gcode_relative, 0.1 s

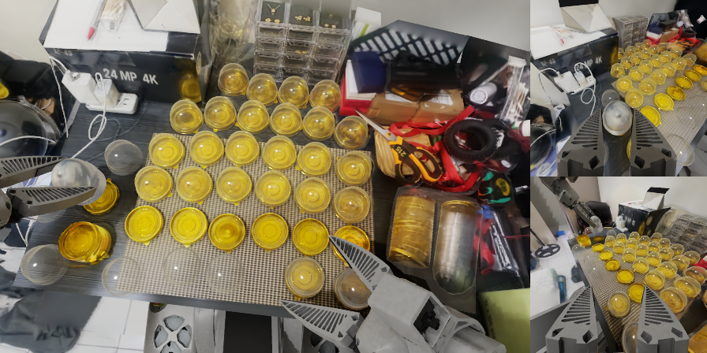R 421 -97 96, 47 57 -67, 77 -64 0, 109. L 571 288 99, 48 -42 -77, -66 -75 0, 67. Camera 365 -18 611, 38 -2 -93, 0 -100 2

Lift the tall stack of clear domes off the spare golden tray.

T1 G91 G1 X0.0 Y0.0 Z0.0 A0.0 B0.0 C0.0 S110.1
T2 G91 G1 X0.4 Y-0.1 Z2.2 A0.0 B0.0 C0.0 S63.0
